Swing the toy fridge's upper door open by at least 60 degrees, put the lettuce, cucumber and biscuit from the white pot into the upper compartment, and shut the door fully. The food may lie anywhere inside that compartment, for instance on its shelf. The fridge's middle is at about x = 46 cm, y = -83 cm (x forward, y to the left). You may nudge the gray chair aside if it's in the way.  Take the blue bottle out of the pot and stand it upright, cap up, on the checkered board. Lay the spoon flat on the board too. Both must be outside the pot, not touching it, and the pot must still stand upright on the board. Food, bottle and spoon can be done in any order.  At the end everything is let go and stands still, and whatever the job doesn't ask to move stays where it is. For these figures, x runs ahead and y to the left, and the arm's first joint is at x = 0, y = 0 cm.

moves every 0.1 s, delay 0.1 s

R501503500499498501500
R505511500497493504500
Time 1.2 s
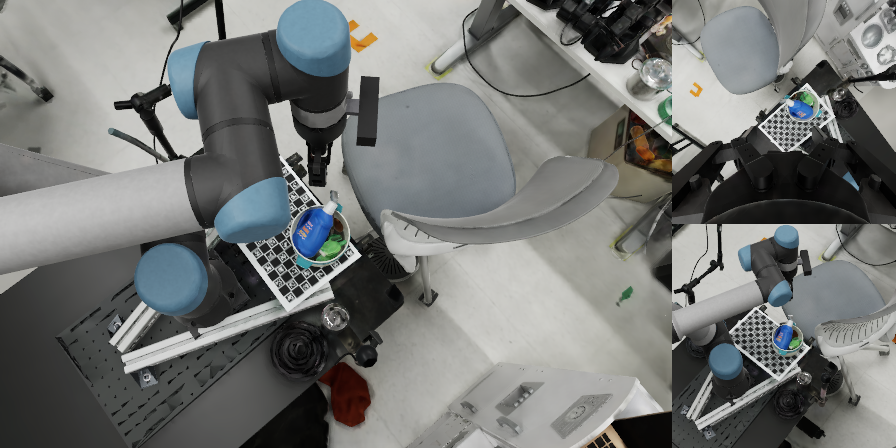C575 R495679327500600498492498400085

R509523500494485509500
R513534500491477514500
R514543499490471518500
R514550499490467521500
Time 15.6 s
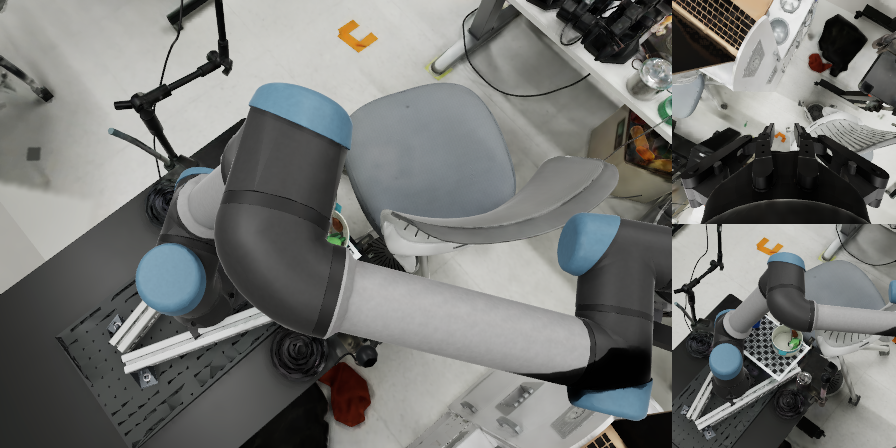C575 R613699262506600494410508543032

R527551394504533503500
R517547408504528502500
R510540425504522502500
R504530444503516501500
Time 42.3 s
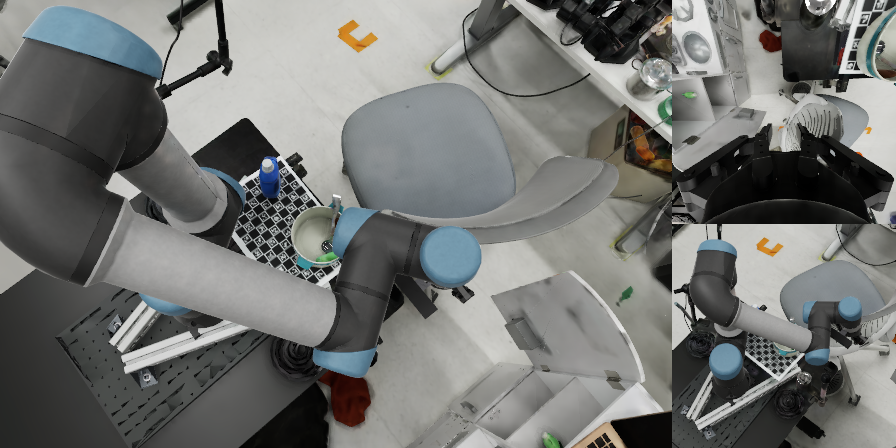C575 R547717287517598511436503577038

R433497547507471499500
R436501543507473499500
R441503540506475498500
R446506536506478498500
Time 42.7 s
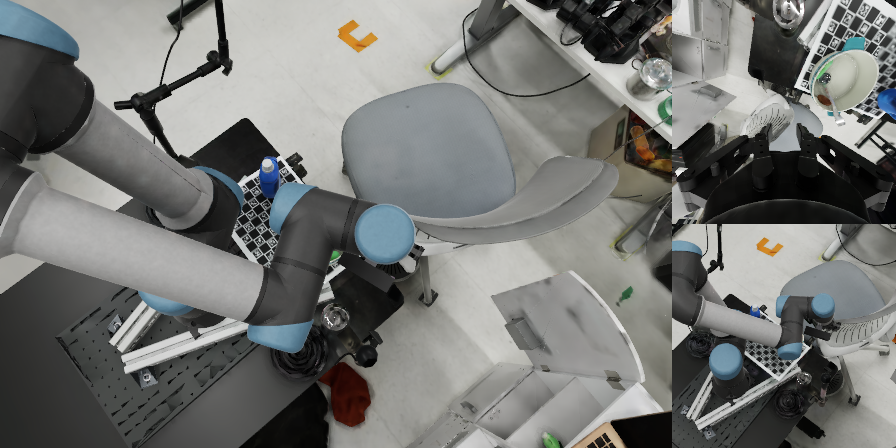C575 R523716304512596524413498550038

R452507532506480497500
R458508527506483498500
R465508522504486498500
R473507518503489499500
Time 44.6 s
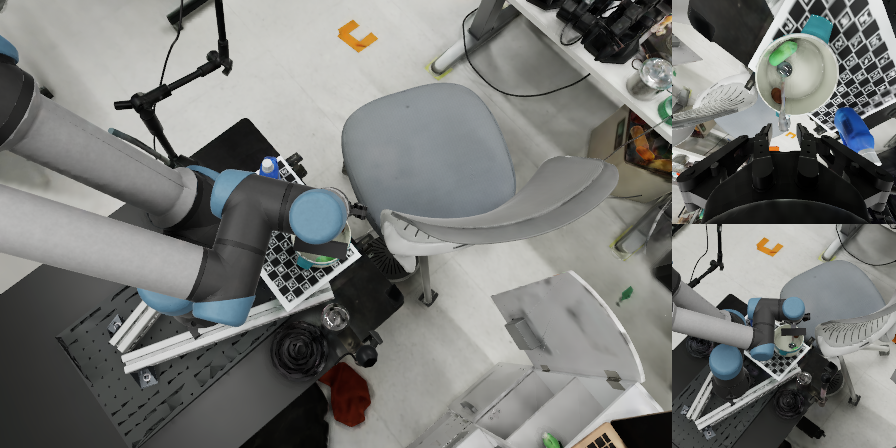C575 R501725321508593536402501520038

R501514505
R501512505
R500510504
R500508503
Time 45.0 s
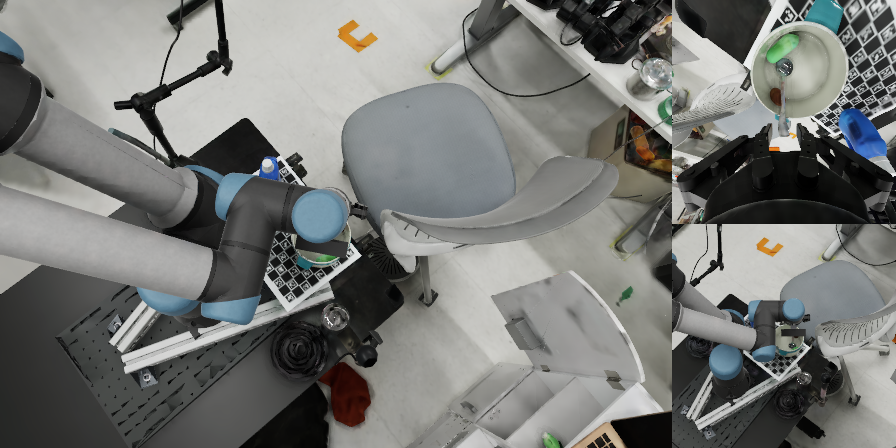C575 R501730323508593537402500521038

R500507503
R501504502500500500461
R500502501500500500461
R500501500500500500463
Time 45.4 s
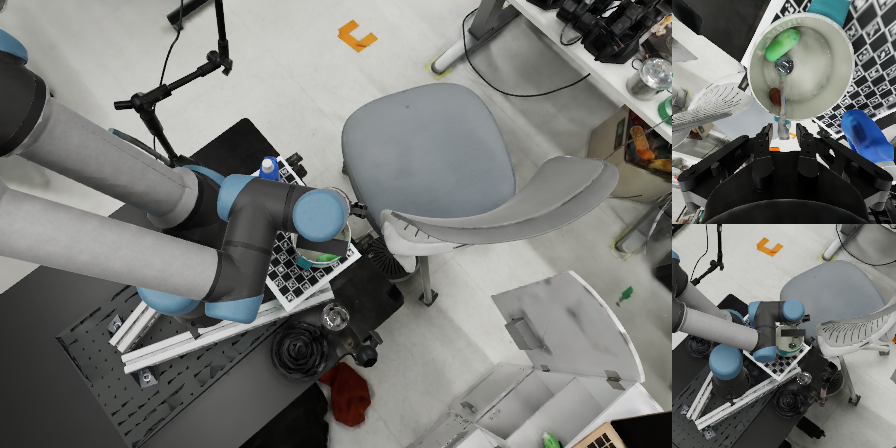C575 R501732324508593537402500521029

R500501500500500501478
R500500500500500501482
R500500500500500500482
R500500500500500500482
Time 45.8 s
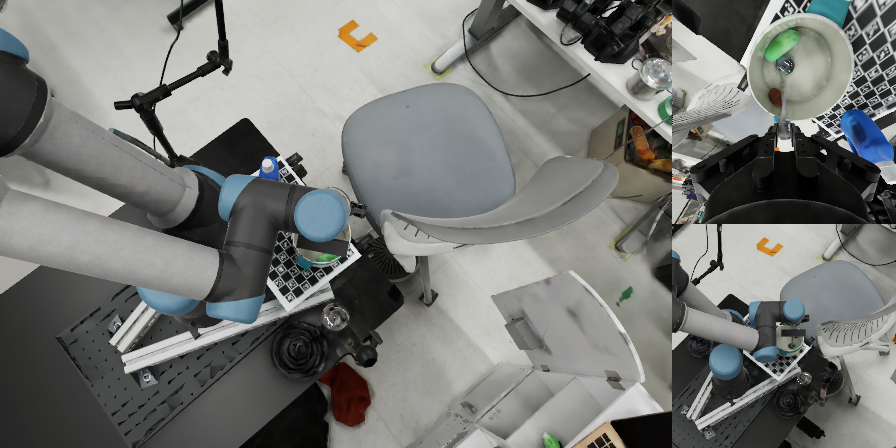C575 R501732324508593537402500520018

hold
hold
hold
hold
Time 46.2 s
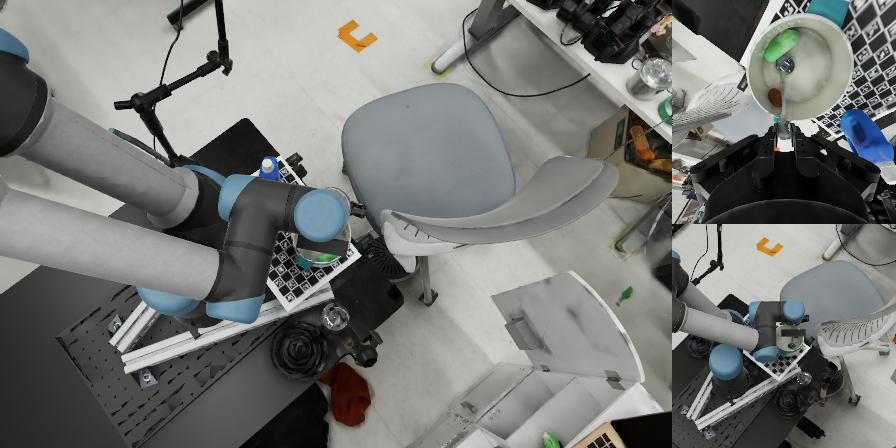C575 R501732324507593537402500520018

R500492500
R500485500
R500477499493500501490
R500475499488500501490
R500472499482499502490
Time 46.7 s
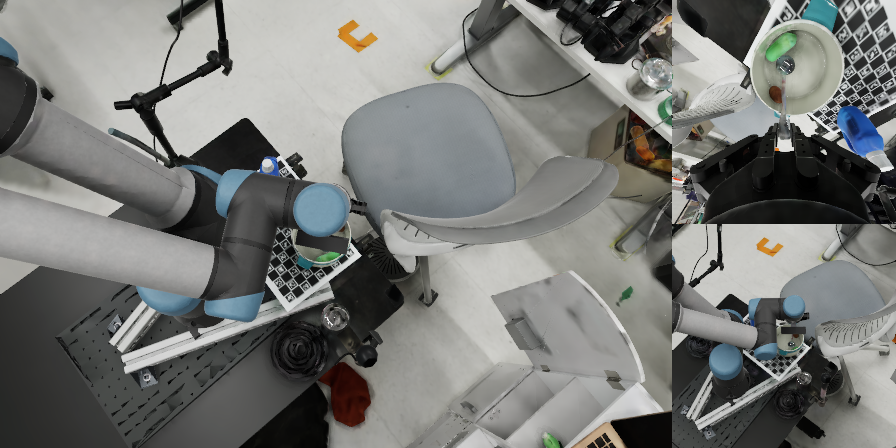C575 R501726323507594533402500520018

R500471498482499503490
R495469497480497503490
R490468496481495502490
R475468495484490501490
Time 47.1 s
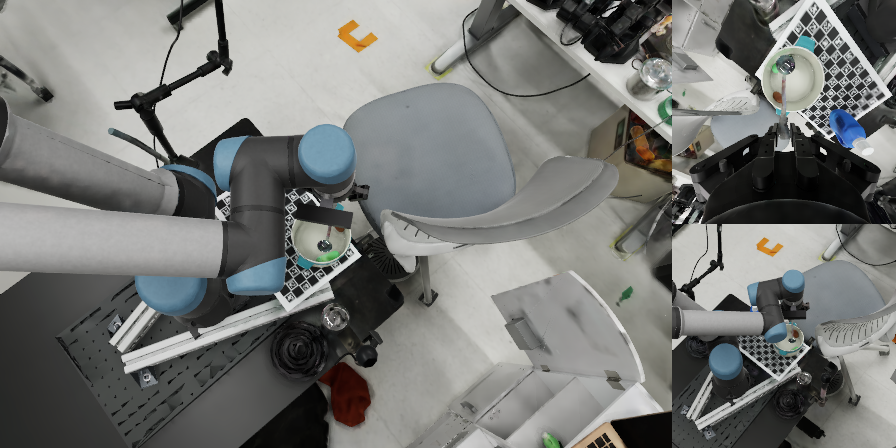C575 R500716322503599510402501518018

R465468493487486500490
R455468491490483500490
R454468490490482499490
R460473491492485500490
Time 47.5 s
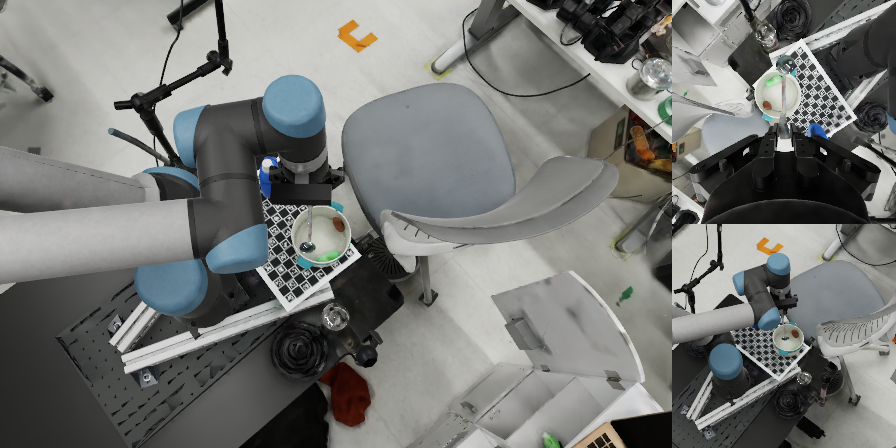C575 R487705320501600494400502501018

R466477493494487499490
R482487496497493500490
R492494499499496499490
hold
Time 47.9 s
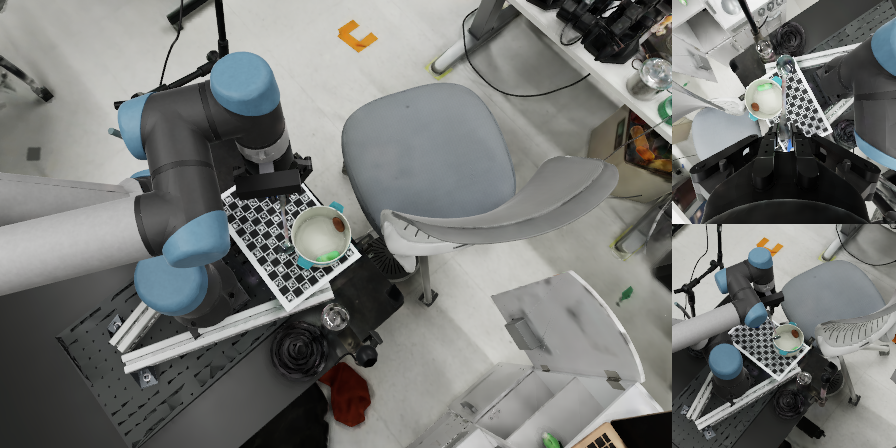C575 R476698318503599487401501487018

hold
hold
hold
R498509500499499500490
R492533500497495500490
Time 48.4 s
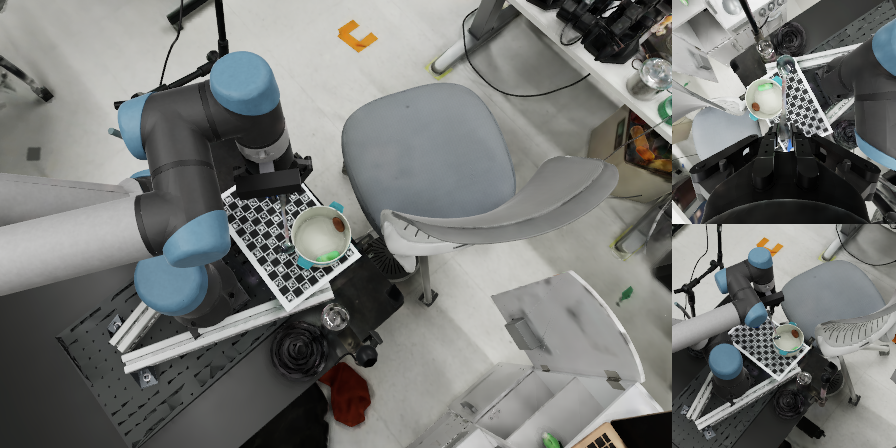C575 R476698318504599487401502486018

R482563499495491501490
R470585497494487501490
R462589492494486500490
R461578489494487500490
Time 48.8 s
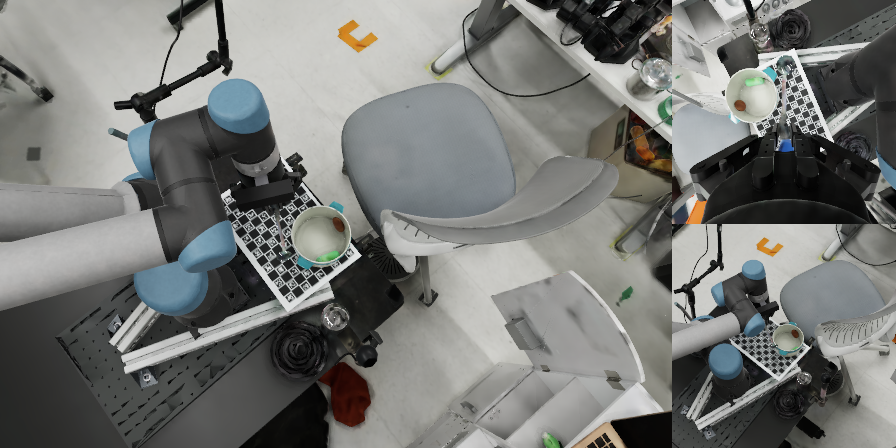C575 R469720317505598482403500475018

R471552490496492500490
R486524495498496500490
R496506498
R500501500
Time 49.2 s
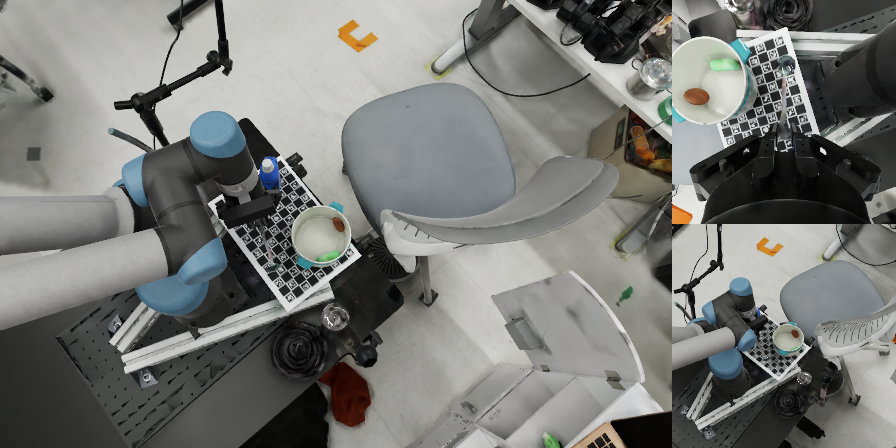C575 R460737315507597478406499465018

hold
hold
hold
hold
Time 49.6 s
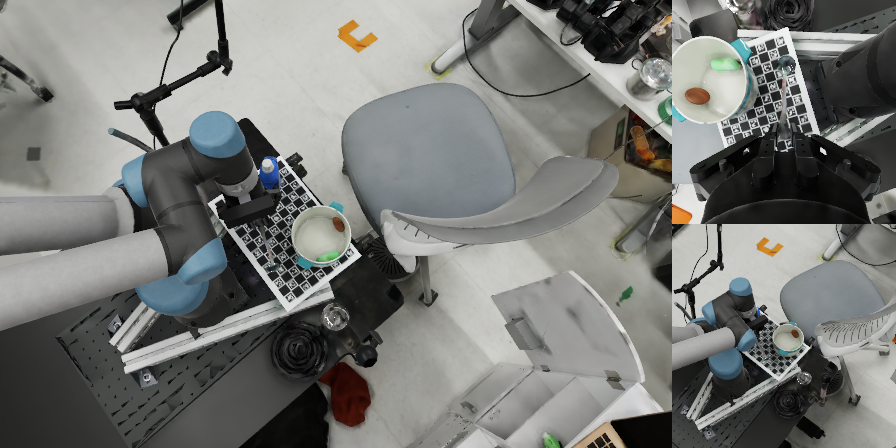C575 R460737315507597478406499465018

R499505499
R499509499
R499512499
R500512500
R500510500
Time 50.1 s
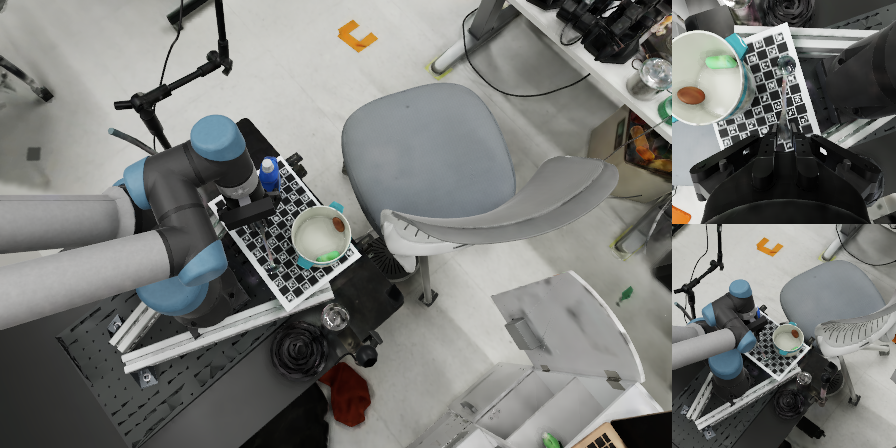C575 R460740314507597478406499465018

R500508499
R499506499
R499506499
R500504500500500500518
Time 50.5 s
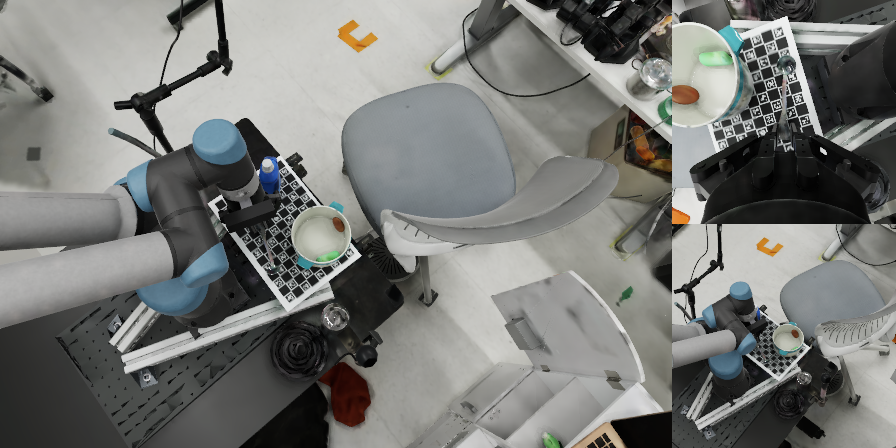C575 R460743314507597478406499465018

R500502500500500500518
R500501500500500500518
R500501500500500500511
hold
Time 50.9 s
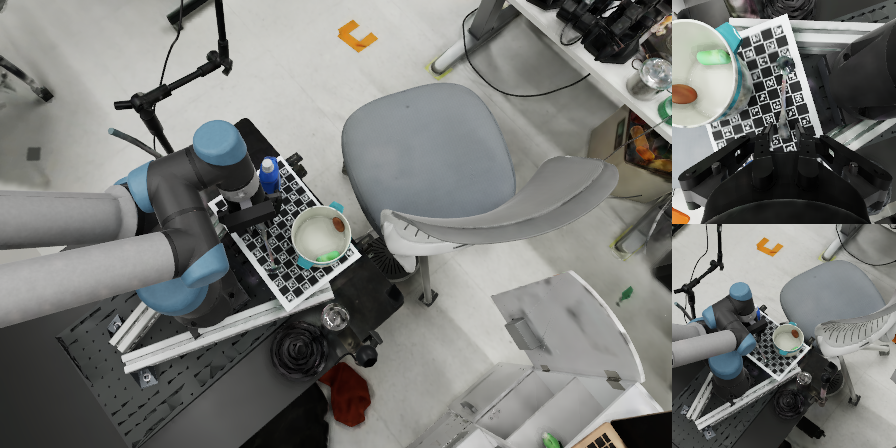C575 R460744314507597478406499465036

hold
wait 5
R500491500
R500481500
R500469500
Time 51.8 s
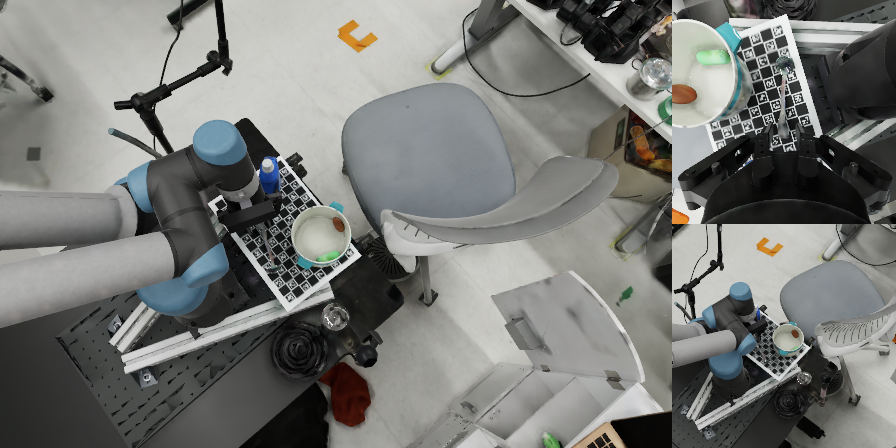C575 R459743314507597478406499465036

R501465500
R501458501500500500495
R501454501500500500495
R501468501500500500495
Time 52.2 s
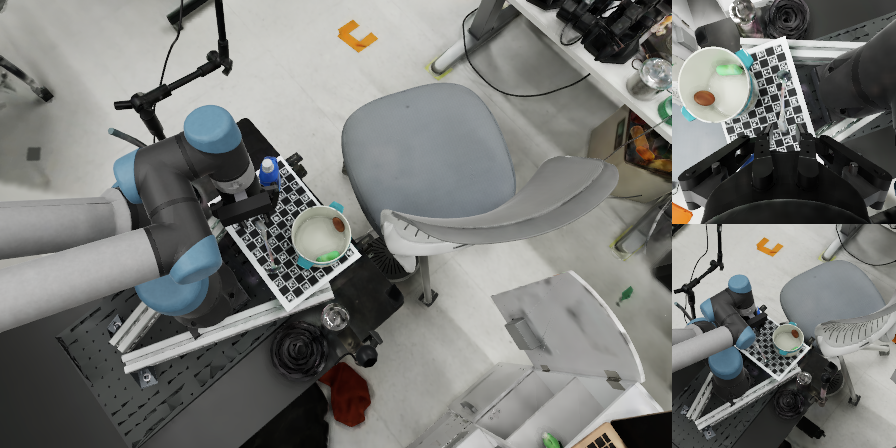C575 R459730314507597478406499465034

R501485500
hold
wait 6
R501499500500502499500
R504499500500505498500
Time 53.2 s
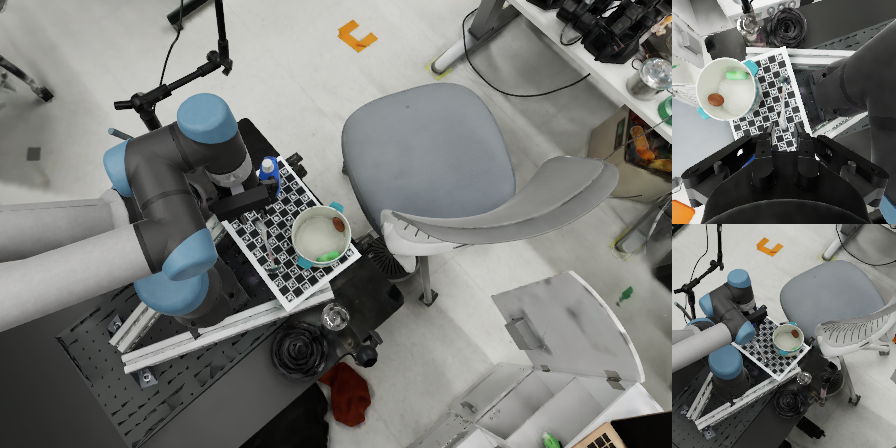C575 R459724314507597478406499465031

R508499499499509497500
R512499499499514496500
R515499498499518495500
R519499498499522494500
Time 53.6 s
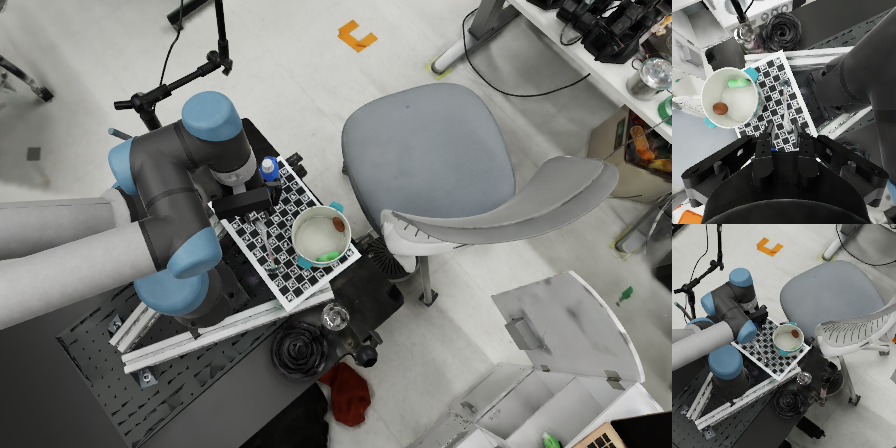C575 R462724314508597476403502477031

R522499497498525492500
R524499497498528491500
R525500496498530490500
R526501496499531489500
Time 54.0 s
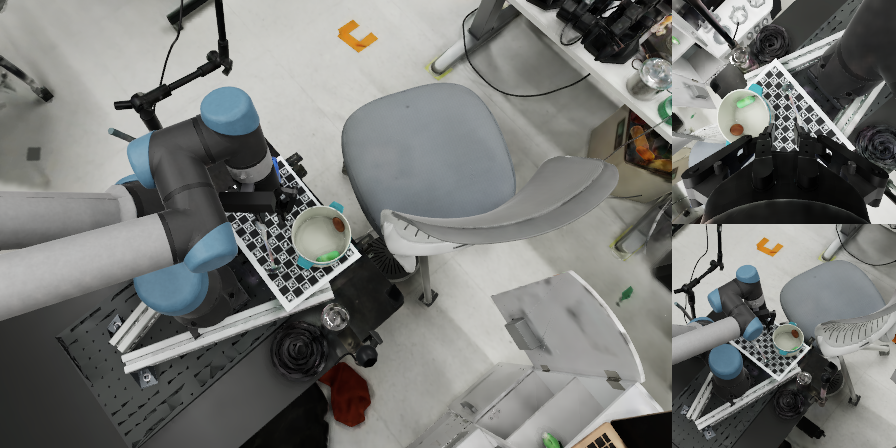C575 R470723313509595471401512509031

R527501495499532488500
R528502495499532488500
R528502495499532488500
R527503495499530488500
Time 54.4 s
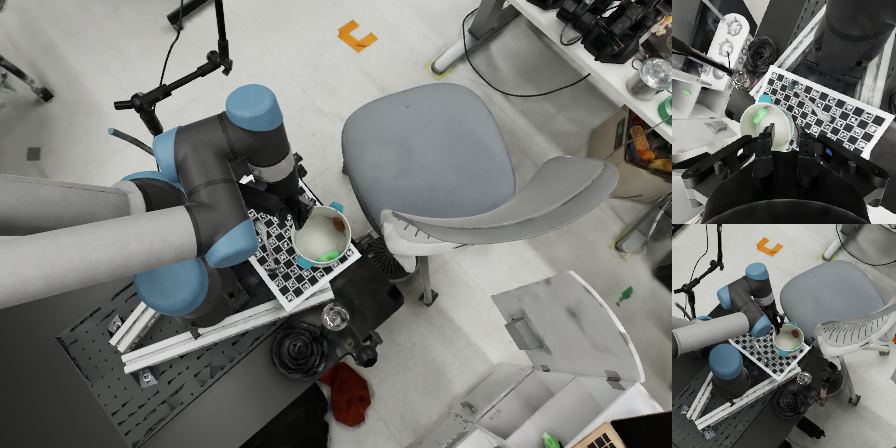C575 R480723311511593466415526546031

R525503495499528488500
R523504494499526489500
R520504495499524490500
R518504495499521491500
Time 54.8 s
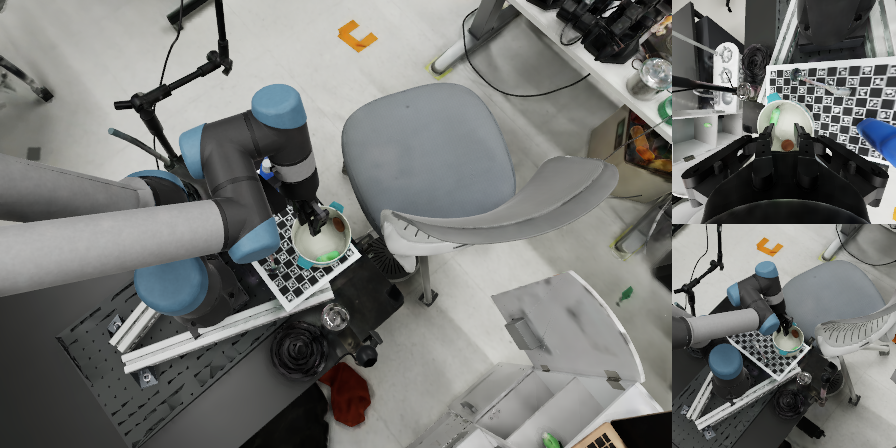C575 R489725309511591461440538571031

R515504496499517492500
R511503497499512494500
R506502499500508496500
R503501500500503498500
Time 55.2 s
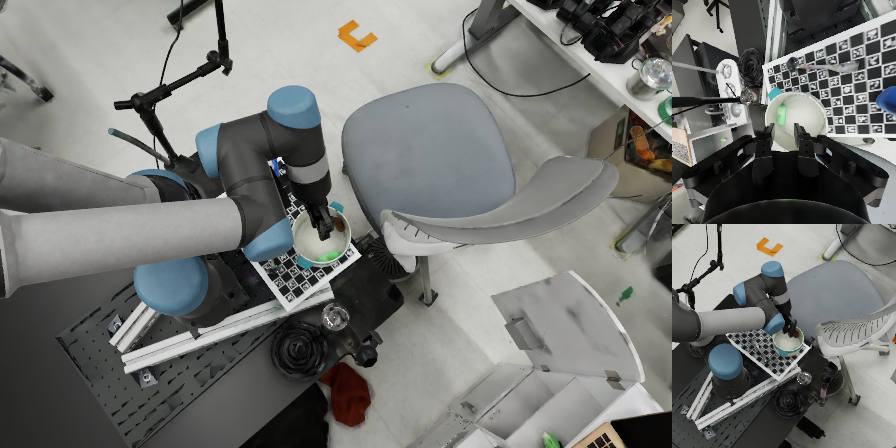C575 R494726307511590457459543580031

hold
hold
hold
hold
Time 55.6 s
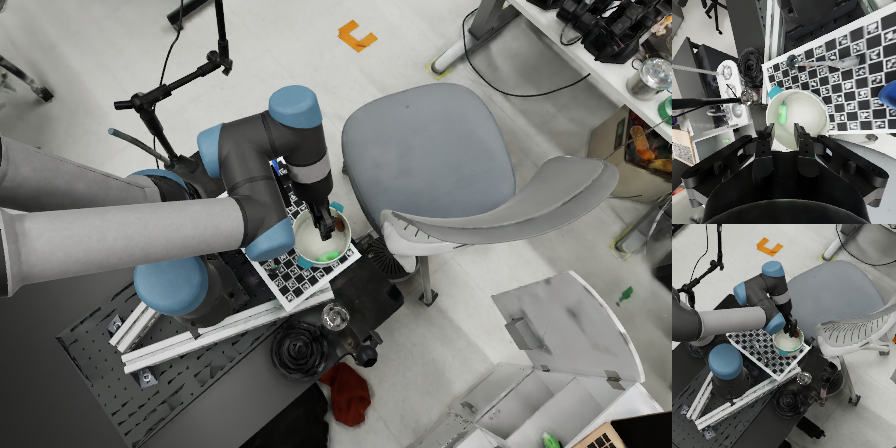C575 R494726307512590457461544581031

R500504498500501500491
R501507496500501500491
R501509494500501500492
R501509494
R501509494
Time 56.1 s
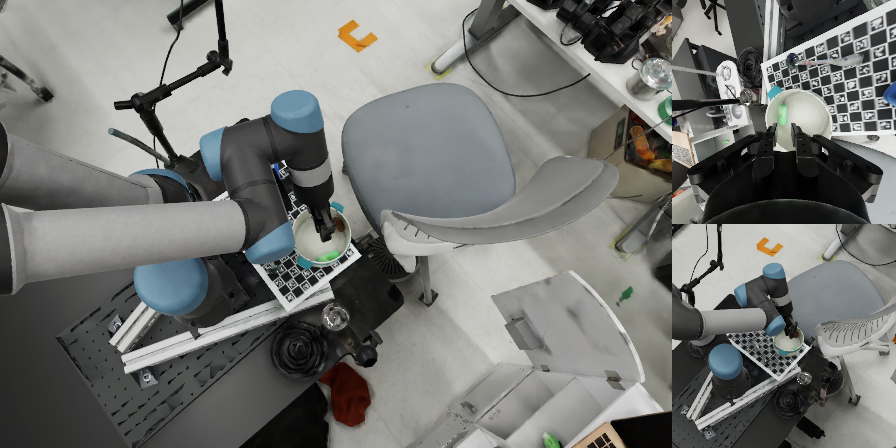C575 R495728306512590457462544581022

R501509494
R501509494
R501509494
R501509494
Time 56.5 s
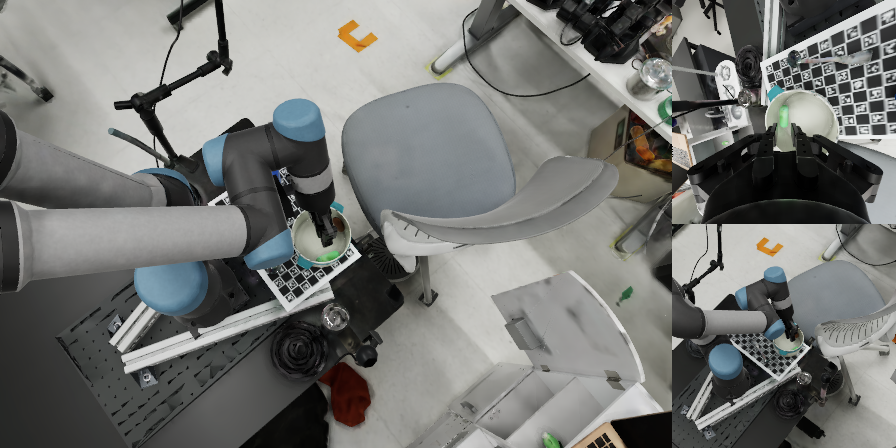C575 R495731304512590457462544582022

R501509494500501500500
R501510494
R501509495
R501509495
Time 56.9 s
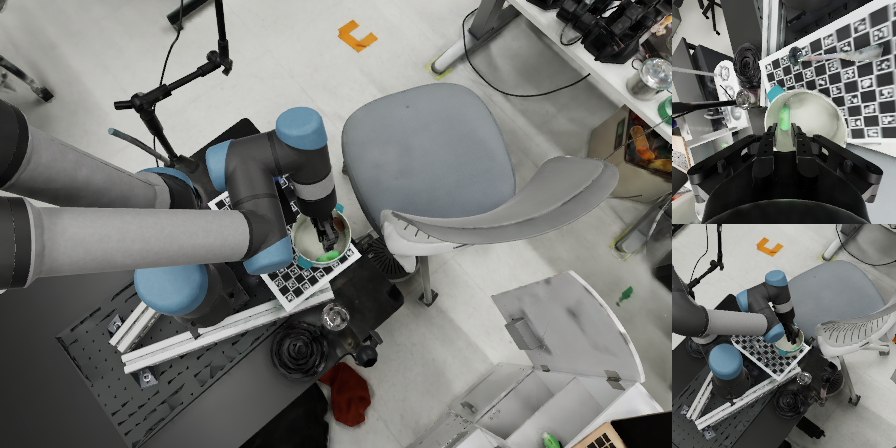C575 R496734302512590457463544582022

R501509494
R501510494
R500510494
R500510495
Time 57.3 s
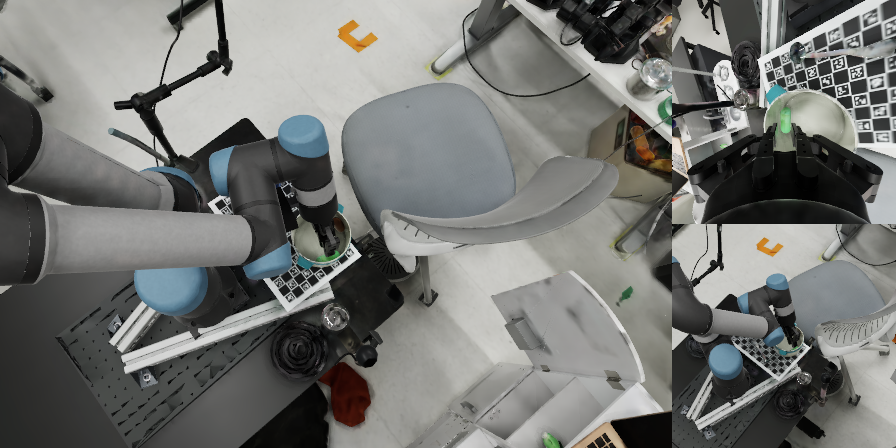C575 R497737300512590457463544582022

R500510495
R500507497
R500506498
R499506499
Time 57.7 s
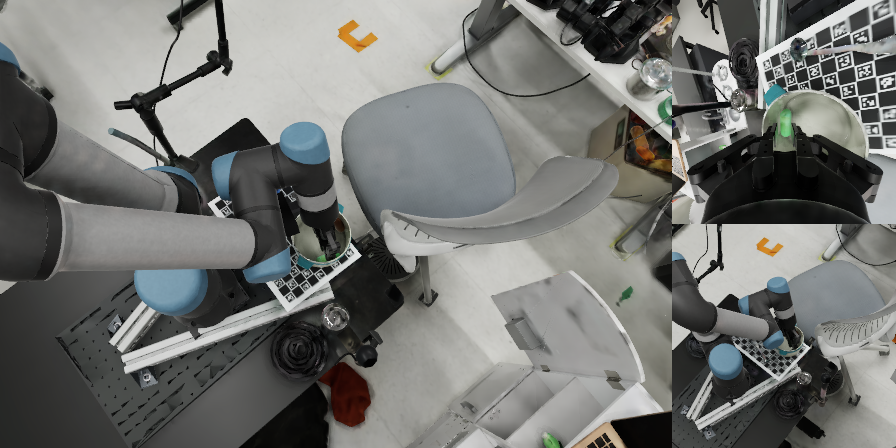C575 R497740299512590457463544582022

R499506499
R499506499
R499505498
R499505498
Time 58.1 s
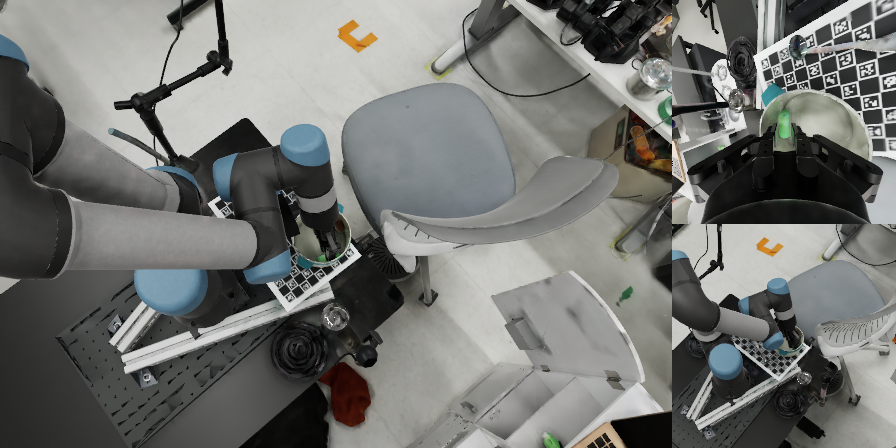C575 R497742299512590457463544582022

R499504499
R499503500
R499503500
R499503500
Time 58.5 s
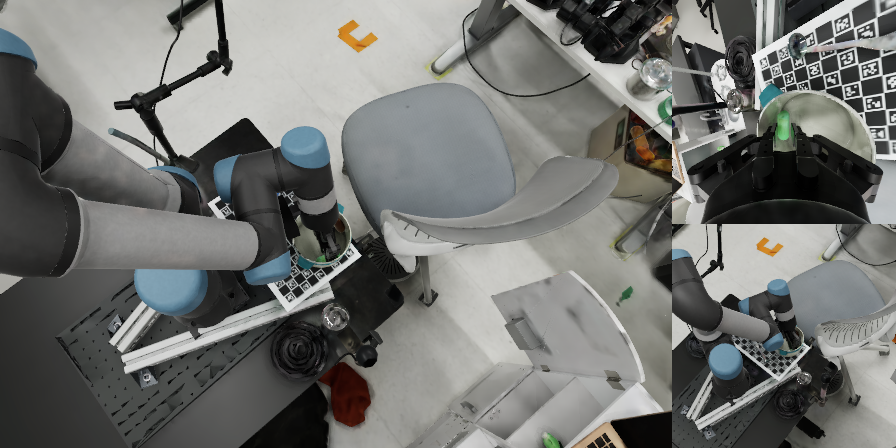C575 R497743298512590457463544582022

R499503500
R499502500503501502500
R499502500505501503500
R499502500507501503500
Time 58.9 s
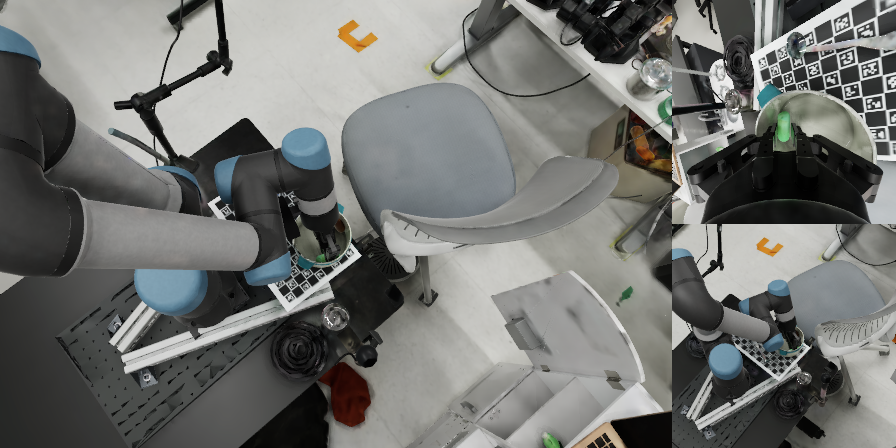C575 R497743298510590459463542583022

R499501500507500503500
R499501502508500503500
R498501503509501504500
R499501502506501503500
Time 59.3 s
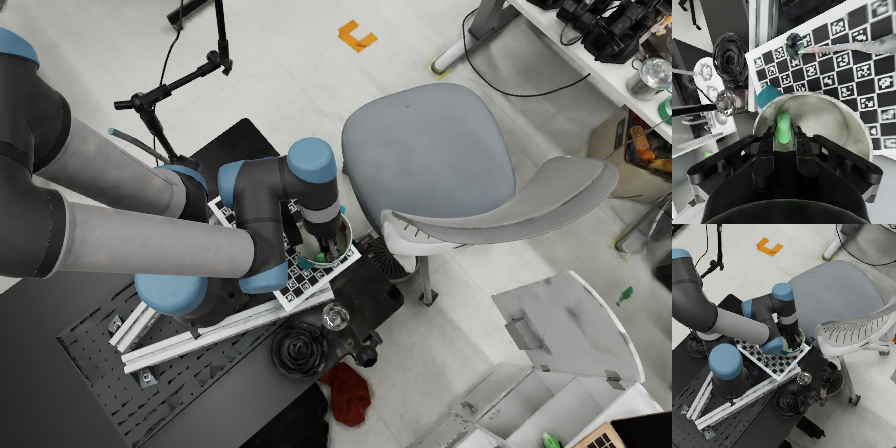C575 R496744299506594467462533587022

R499500502505501502500
R499500502504500501500
R499500503505500502500
R499501502505500502500
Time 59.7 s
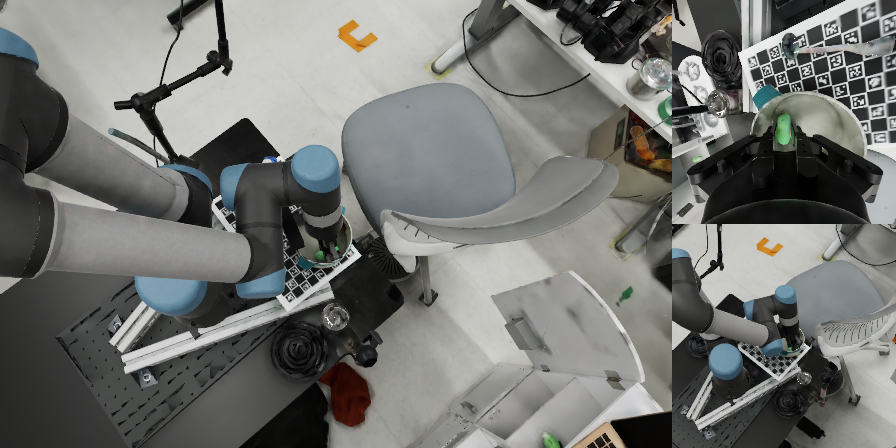C575 R496744300504596474462526589022

R499501503505500502500
R499500502503500501500
R499500502503500502500
R499500502504500502500
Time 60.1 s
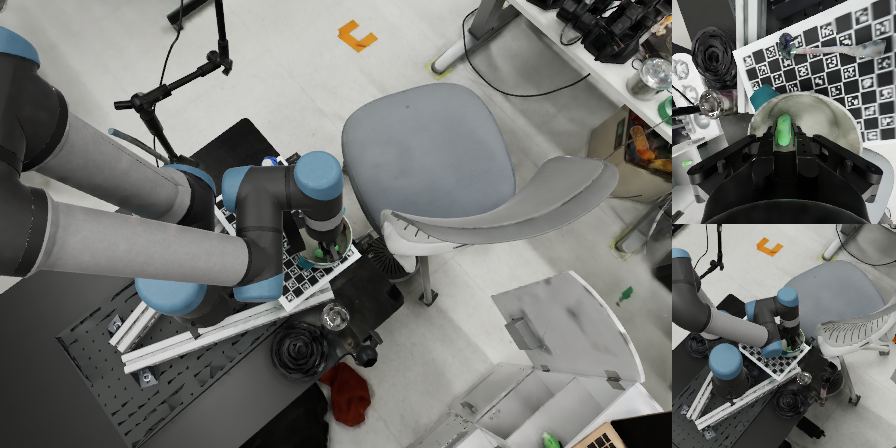C575 R496745301501598479462520590022

R499500503505500502500
R499500503505500502500
R499501502505501502500
R499500502505501502500
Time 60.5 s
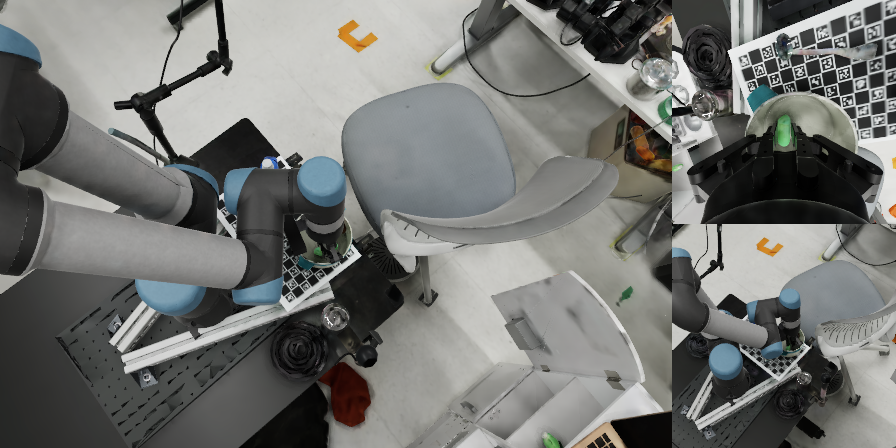C575 R495745302499599484461514591022

hold
hold
hold
hold
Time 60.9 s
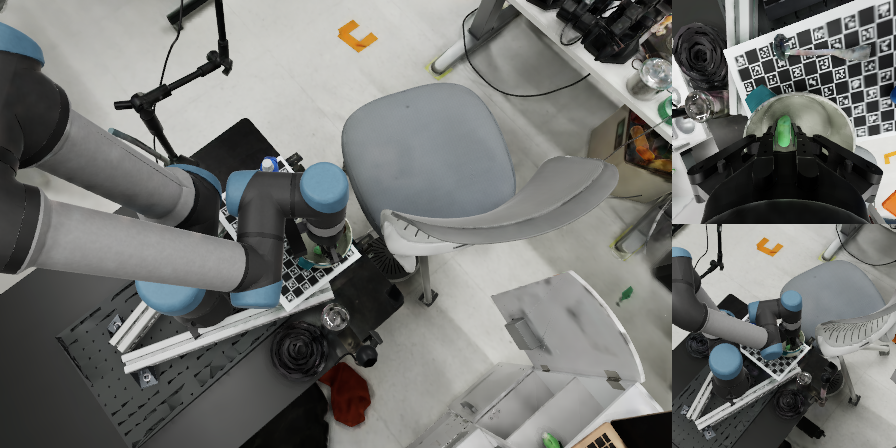C575 R495745302497599488462510592022

R501500500500500500478
R501500500500500500478
R501500500500500500479
R500500500500500500481
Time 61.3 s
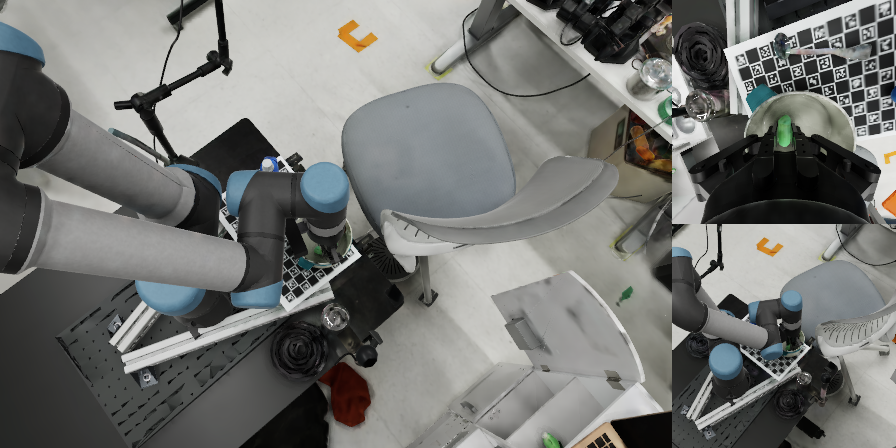C575 R495745302497599488462510592019

R500500500500500500481
R500500500500500500481
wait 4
R499492501
R499483502
R500472503
R500469503
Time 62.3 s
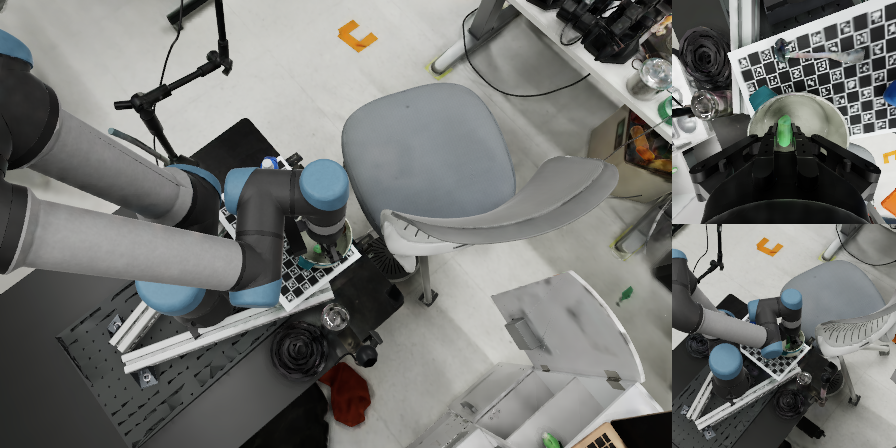C575 R495741302497599488462510592019

R500457504
R500447505
R501438505
R500437504
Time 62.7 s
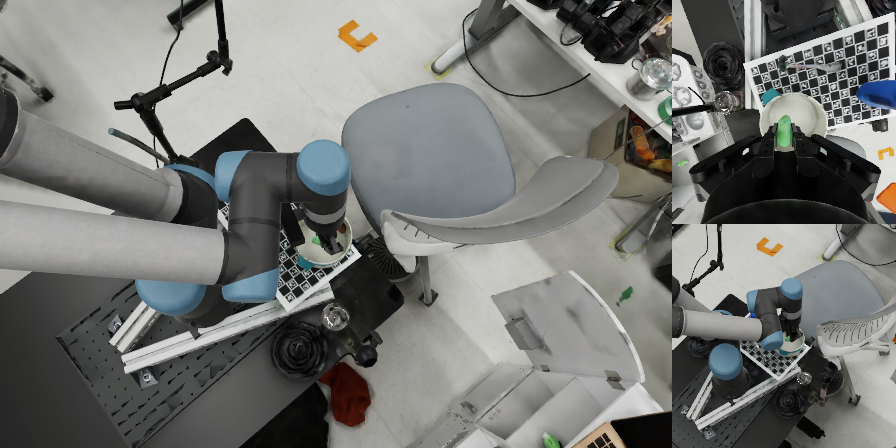C575 R495725304497599488462510592019

R500446502
R500454501
R500475501
R500489501
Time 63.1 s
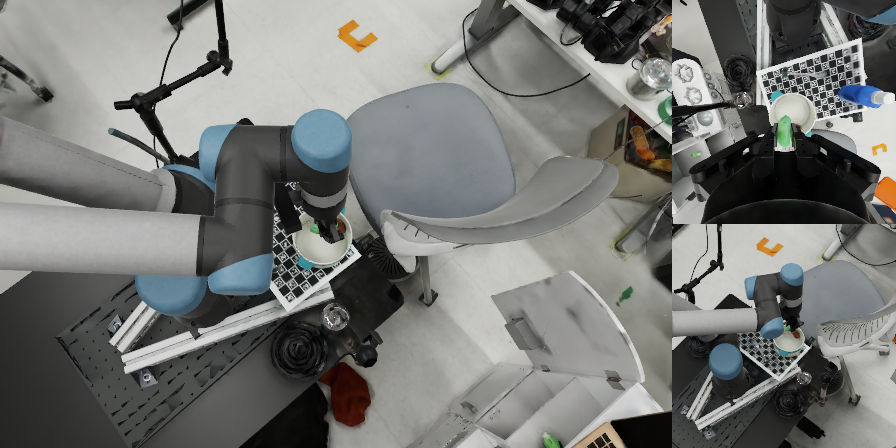C575 R495707304497599488462510592019

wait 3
R503500500
R512498498500502499490
R526496495499504497490
R541494492499507495490
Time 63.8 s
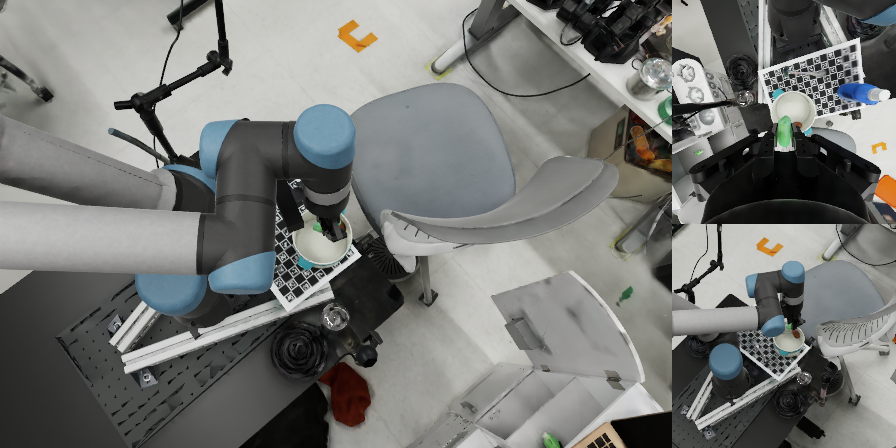C575 R497705304498599488463511592019

R555493488499509494490
R568494484499511493490
R580497479499513492490
R589501474499515491490
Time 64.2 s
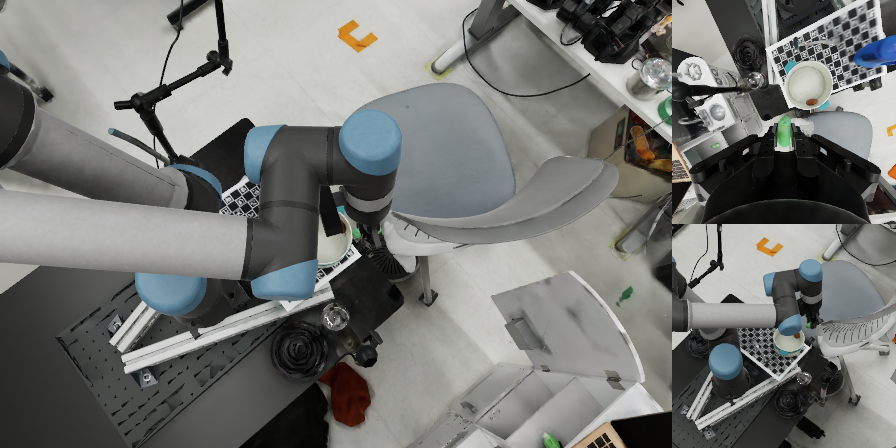C575 R518703299504599486475514596019

R597507468499517490490
R603514462498518489490
R607522456498518488490
R607530450499519488490
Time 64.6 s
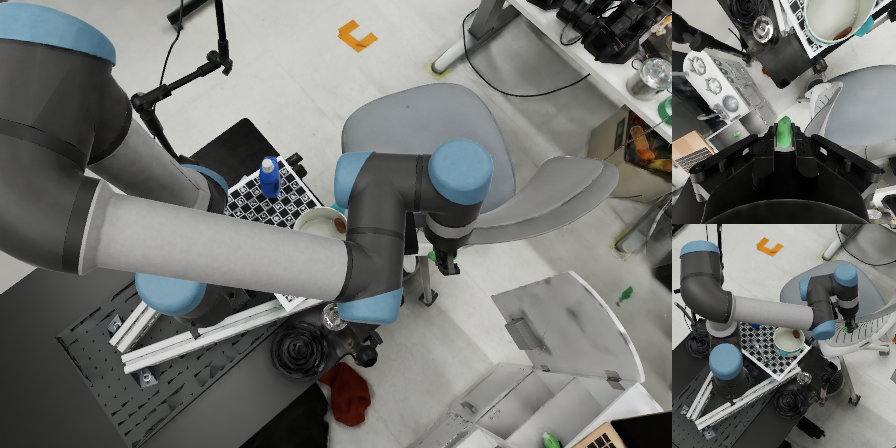C575 R553706288514598483497518598019

R605540444499519488490
R601550439499520488490
R594559435499520487490
R585566433499520487490
